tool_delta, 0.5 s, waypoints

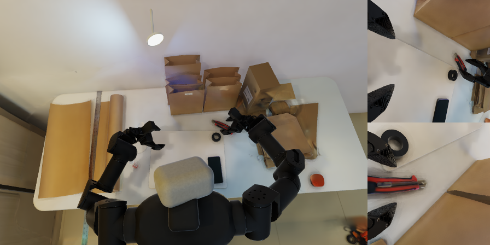R 234 1295 527, -49 82 30, 52 -1 86, 75. L -139 1203 417, 63 74 21, 32 0 -95, 92. Camera 1317, -2 92 39, 100 2 0

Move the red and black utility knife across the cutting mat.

R494499506500500500450 L500500500500500500500
